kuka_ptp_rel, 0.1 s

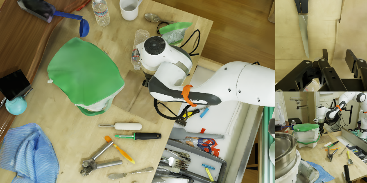R joints -13 28 -9 -100 5 128 -9, 619 -240 32, 1 0 -100, 28 96 1, 37. Camera 614 158 1310, 4 -25 -97, -99 -11 -1

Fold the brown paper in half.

PTP_REL {A1 -0.09, A2 0.00, A3 0.11, A4 0.02, A5 -0.06, A6 -0.03, A7 0.05}
GRIP(36.2)
